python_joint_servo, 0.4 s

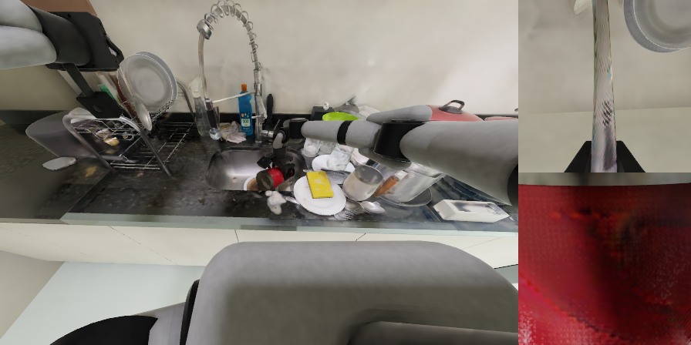R joints -65 13 -71 -61 -9 -3 -85, 513 -33 -22, -29 -3 -96, 72 65 -24, 80. L joints -139 90 -112 -108 -70 -20 -14, 445 352 414, 96 8 -27, -8 100 0, 13. Torso joints 639. Base. Camera 64 58 461, 69 0 -72, -1 -100 0
right.servo_j([-1.128, 0.233, -1.242, -1.064, -0.150, -0.060, -1.488])
right.gripper.move(0.080)
left.servo_j([-2.428, 1.572, -1.952, -1.886, -1.226, -0.340, -0.239])
left.gripper.move(0.013)
torso.move(0.639)
base.move(0.000, 0.000, 0.000)

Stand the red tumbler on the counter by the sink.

right.servo_j([-1.172, 0.236, -1.273, -1.065, -0.110, -0.055, -1.488])
right.gripper.move(0.040)
left.gripper.move(0.000)
base.move(0.000, 0.000, -0.001)
